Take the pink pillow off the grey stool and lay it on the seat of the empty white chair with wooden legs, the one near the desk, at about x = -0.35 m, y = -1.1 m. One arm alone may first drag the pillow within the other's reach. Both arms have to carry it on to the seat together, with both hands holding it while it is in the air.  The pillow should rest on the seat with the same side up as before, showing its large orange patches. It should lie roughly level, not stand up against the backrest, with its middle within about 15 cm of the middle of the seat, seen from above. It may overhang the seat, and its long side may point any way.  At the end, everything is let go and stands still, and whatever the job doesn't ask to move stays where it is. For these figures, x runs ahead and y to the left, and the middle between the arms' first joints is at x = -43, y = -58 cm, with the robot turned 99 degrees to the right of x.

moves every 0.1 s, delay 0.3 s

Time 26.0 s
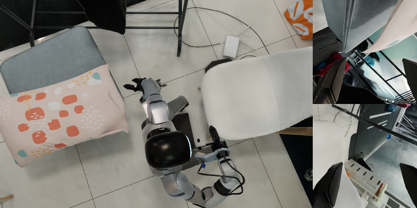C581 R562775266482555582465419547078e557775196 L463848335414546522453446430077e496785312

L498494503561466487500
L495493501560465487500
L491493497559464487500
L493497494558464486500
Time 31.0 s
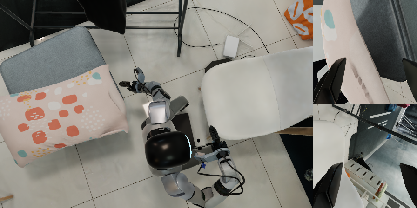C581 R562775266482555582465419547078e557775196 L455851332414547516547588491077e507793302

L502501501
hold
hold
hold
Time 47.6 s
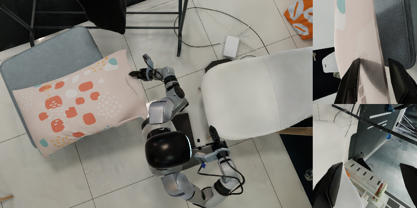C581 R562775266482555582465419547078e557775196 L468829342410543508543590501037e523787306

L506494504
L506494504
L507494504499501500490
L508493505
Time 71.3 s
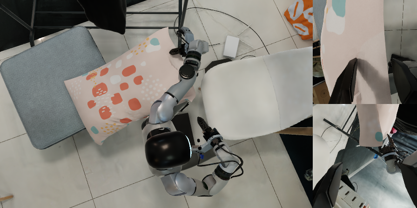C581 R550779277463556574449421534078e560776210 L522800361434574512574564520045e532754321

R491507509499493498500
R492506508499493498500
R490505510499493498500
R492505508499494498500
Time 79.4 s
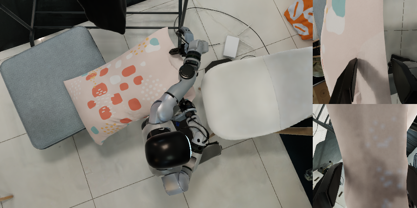C581 R531800313469534589451414516077e539792229 L521800362433574512574564521045e532754321

R501504499499500499460
R501504499
R502504499
R501504499
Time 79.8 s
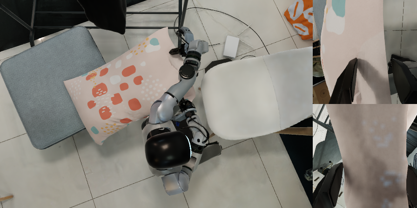C581 R531800313469534589451414516076e539792229 L521800362433574512574564521045e532754321

R501504499
R501503499
R501504499
R501504499
R501503499
R501503499
R501504499
R501504499
R501503499
R501504499
R501504499
R503502497498502498490 L504500499500502500490
R504501495497504498490 L508500497499504499490
R505500494497505498490 L512499496499505499490
R505500493497506497490 L513500496499506499490
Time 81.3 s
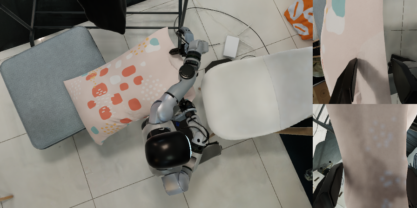C581 R531800312469534589451414516075e539792229 L522800361434574512574564521045e533754320

R506500493497506497490 L513500496499506500490
R507498493498507497490 L513500496499506500460
R508497494498506497490 L512500496499506500461
R508496494498506497490e501502493 L512499496499506500464
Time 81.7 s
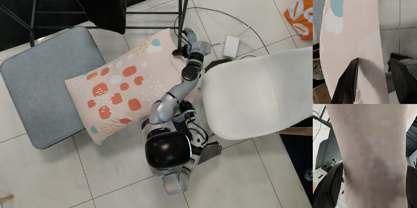C581 R531800310474537589452415521075e537793227 L526800360435575515576563515039e536753318

R509495495499507497490 L508499496499505502471
R509494495499507497490 L506499496499505503478
R510493495499508497490 L500497496500503506500
R507491494500506497490 L502498496501504505500
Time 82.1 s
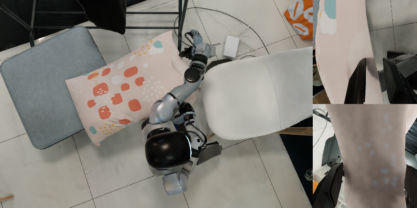C581 R532800308479540589452416526075e535795225 L534801358443580518582557507003e538752316

R500500500500500500490 L500500500500500500500
R500500500500500500490 L500500500500500500500
L498500501
R498495500 L497500500501500503500
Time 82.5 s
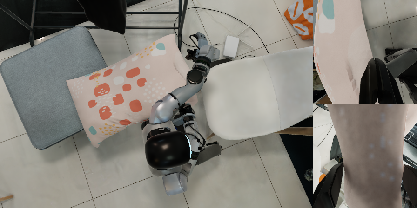C581 R534801306486544589452419533074e534795224 L538801355444581519582557500000e540752315

R498494501 L493500502501499504500
R498494501 L492499502502499504500
R498494501 L491499503502498505500
R498494501 L490499503502498505500
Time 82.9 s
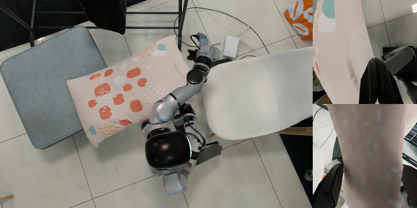C581 R535803306487546588453419535074e534796224 L539801355447583518584554499000e540751315

R498494501 L491498504502499505500
R499496501 L497500500
R499497501 L497500501
L497500501
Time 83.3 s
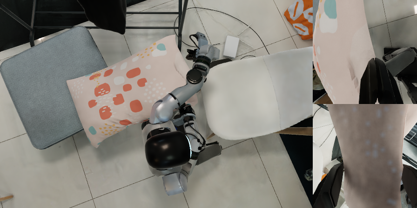C581 R534802306487545588452419534074e534795224 L538801355445582519583555501000e540752315

L498500501
hold
hold
L489492508503498502500
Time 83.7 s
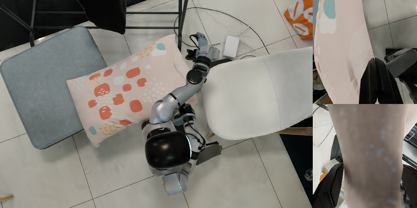C581 R534801306486544589452419533074e535795224 L537801356444580519582557501000e540752315

L478484515506496504500
L470479520508494505500
L478484514506495504500
L477484513506495505500
L475483514507495505500
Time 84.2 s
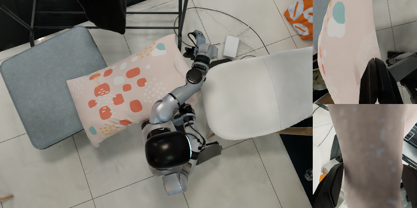C581 R534801306486544589452419533074e535795224 L531797360440577521580560507000e539751316

L467479517508494507500
L476484512506496505500
L474485509505495506516
L469485509505494506516
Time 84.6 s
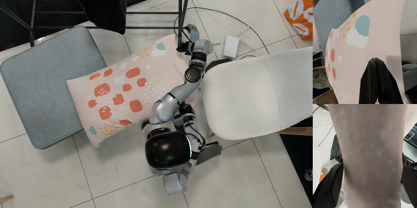C581 R534801306486544589452419533074e535795224 L523791365434571524575564517000e537749318

L462483511506492508512
L471487507504494506500
R502499501 L471490505503494507516
R503498502499500500490 L467491503502493508516
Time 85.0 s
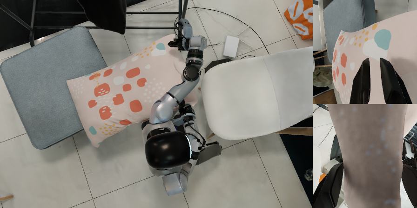C581 R534801306486544589452419533074e535795224 L513786368428565523569567526015e534749320

R505497503498500500490 L458490503503492509509
R505499502 L471492502502495506500
R507501501497502500490 L470495499501494506516
R507502501497502500490 L463498497500492507516
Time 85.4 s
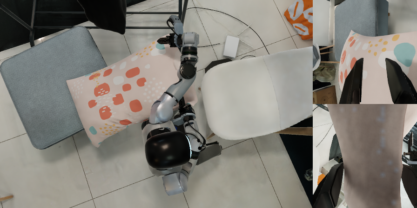C581 R534800307485544588451419532074e535795225 L502783370421558519561571534030e531749322

R507500502 L455499496500491509510
R507501501 L469501496499494506500
R508501501 L470502495499494505516
R509500502497502500490 L466504493498494506516
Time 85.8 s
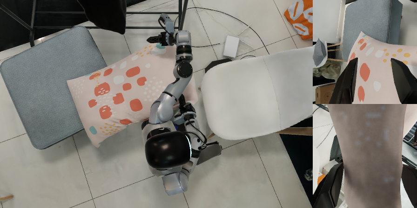C581 R535799308485546588451420534074e536794226 L490782370415551513552576539045e527751324

R509500503497502499490 L457504492498492508509
R508501502497502500490 L470503494499494505500
R509502501497502500490 L470502494499495505517
R509501502497502499490 L467503492499495505517
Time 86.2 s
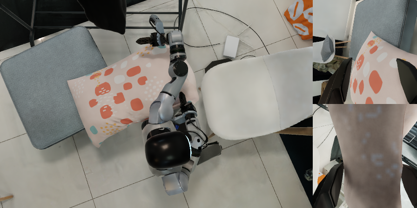C581 R536798309485547587451420535074e537793228 L479783368410544507543581540061e522754326

R510500503497502499490 L457503489499494507510
R508501502497502499490 L469501492499495505500
R510502501496503499490 L468499491499495505500
R510501501496503499490 L465498491499495506500
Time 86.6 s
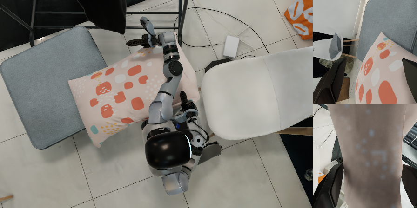C581 R537797310485548586451421536074e538792229 L467785366408538501535584541077e516758327

R511500502496502499490 L457498488499495507500
R510502501497502499490 L470498492500496505500
R510502501497502499490 L470496492500497505500
R510502501496502499490 L466494491499498506500
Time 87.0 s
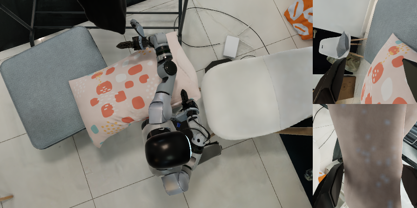C581 R538796311486550585451422538074e539791231 L456785363405530496526588540077e510761327

R511501502496502499490 L457490488499497509500
R510502501497503499490 L469492490499498506500
R509502500497503499490 L469490491499499507500
R510501501496502499490 L465487490497500509500
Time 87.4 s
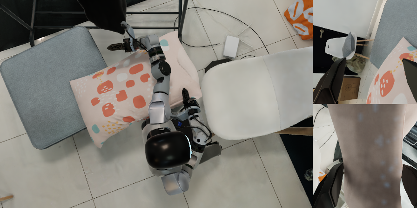C581 R539795312486552584450422539074e541790233 L445784360403523493519590538077e504763327

R512500502496502499490 L456481488496501512500
R511502501496502499490 L469486492497501508500
R509502499494504499490 L470486492495502508500
R509500499492506499490 L465481490493502510500
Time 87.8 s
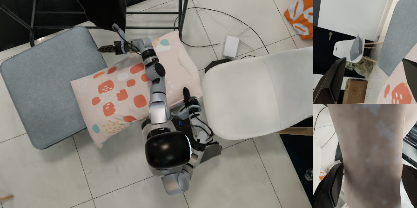C581 R540795313486553584450423541074e541788234 L433783358401515493512593533077e498766326

R510499499491507498490 L460480488491503512500
R511499498490507498490 L460482488488504511500
R512500497490507499490 L460482487486505511500
R510501497492506499490 L469482489489503509500
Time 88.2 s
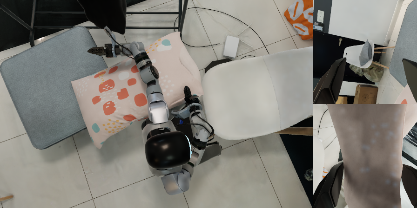C581 R541794313488557581451425545074e542787236 L424781355400508495506596526077e492769324

R510502497492506499490 L470483488488503508500
R509501498493506499490 L466480486486504509500
R509499498491506499490 L462482480480504509500
R510499498490507499490 L464482481480504508500
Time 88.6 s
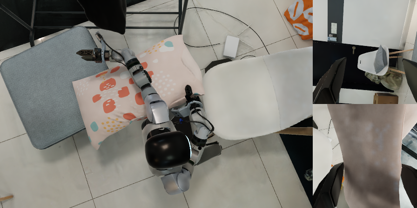C581 R542792313493564577454430554074e542785239 L413780351400499500499600509077e484772319

R510499498490507499490 L468480482480504508500
R510500497491507500490 L469481482480503507500
R510500497490507500490 L472482482480503506500
R510499497490507500490e508488505 L475481484482503505500
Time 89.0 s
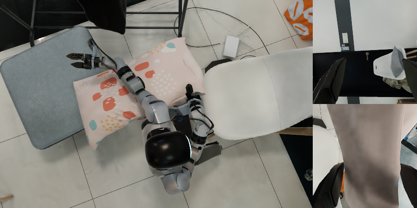C581 R543791313498571571457436563073e542782243 L400779344400494508493598481077e476775311

R509500498492506500490e509489503 L482483487487502504500
R509503497493505500490 L485480491489503505500
R506503498494504500490 L486480491490502505500
R506502498495504500490 L486481489490502504500
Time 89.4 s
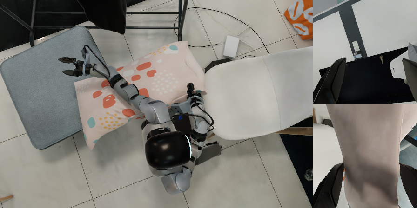C581 R545789313502577564461441571073e542779245 L392779338401495513490590458077e471776305

R506502498496504500490 L488480492493501504500
R507502497496503500490e508494499 L489480492493501504500
R507501498497503499490e510493498 L489480491493501504500
R507501498497503499490 L489481489492501504500
